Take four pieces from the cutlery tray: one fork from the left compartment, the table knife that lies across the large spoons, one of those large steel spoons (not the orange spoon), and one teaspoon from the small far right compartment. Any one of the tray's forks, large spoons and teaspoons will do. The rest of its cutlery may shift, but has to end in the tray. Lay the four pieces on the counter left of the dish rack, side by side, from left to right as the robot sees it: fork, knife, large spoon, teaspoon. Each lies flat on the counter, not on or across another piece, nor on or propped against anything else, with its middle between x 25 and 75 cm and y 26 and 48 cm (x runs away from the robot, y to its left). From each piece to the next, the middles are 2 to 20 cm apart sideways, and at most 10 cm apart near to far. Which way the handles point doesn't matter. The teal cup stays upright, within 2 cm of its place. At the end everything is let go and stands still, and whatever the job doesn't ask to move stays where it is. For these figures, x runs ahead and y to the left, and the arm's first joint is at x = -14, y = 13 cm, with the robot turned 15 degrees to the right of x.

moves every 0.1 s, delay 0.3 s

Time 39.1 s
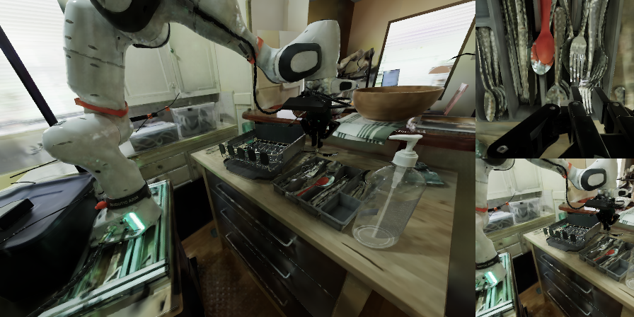C527 R568566381509600504447501585016e449463365

R515525502503501497500
R512514502503501497500
R510508502503501497500
R508504502503501497500
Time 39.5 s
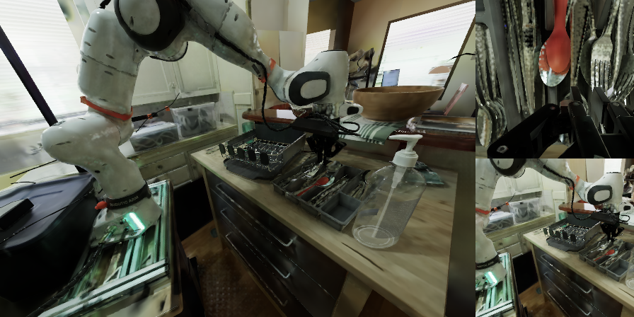C527 R573581379508600504446501584016e457471365

R507503501503501497500
R507502501503501497500
R506503501503501497500
R506503501503501498500
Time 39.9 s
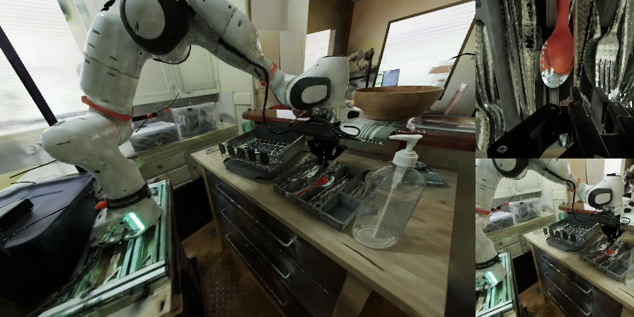C527 R575583379508600504446501584016e459473365

R504503501
R502502501
R501501501
hold
hold
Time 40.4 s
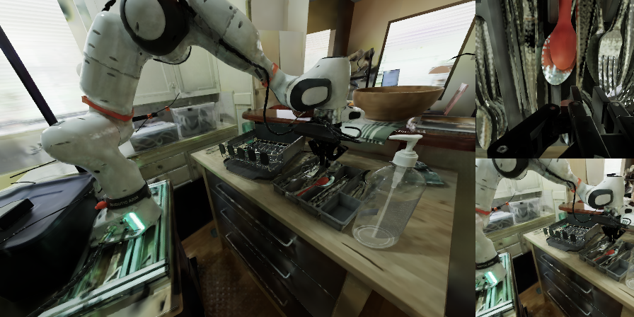C527 R576584379510599506447500585016e459473365

hold
hold
hold
hold
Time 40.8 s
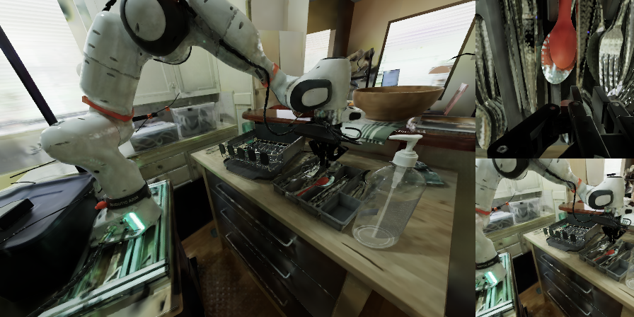C527 R576584380510599507447499585016e459474364

R500503500
R501507499
R502511500
R503515500
R503516500
R504515500
R504512501
R504510501
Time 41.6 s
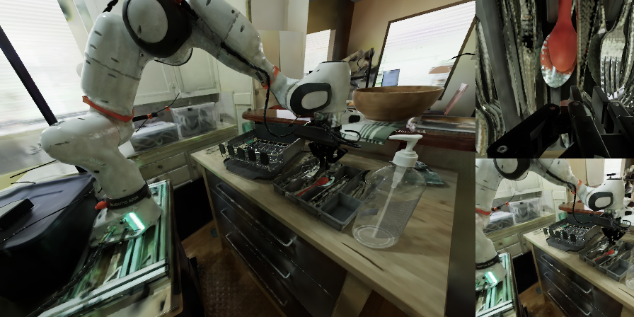C527 R576587380510599507447499585016e460475365

R504507501
R503505501
R503504501
R503503501
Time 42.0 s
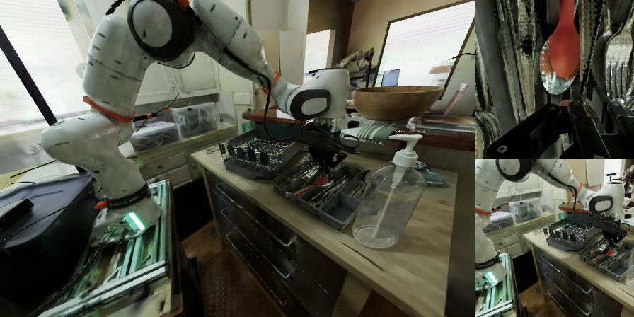C527 R576591380510599507447499585016e461476365

R503502501
R503501501
R503501501
R502501501
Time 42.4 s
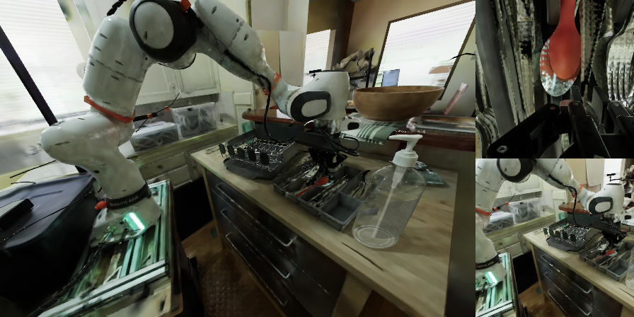C527 R577592380510599507447499585016e462477365

R502501500
hold
hold
hold
R500500500499500500484
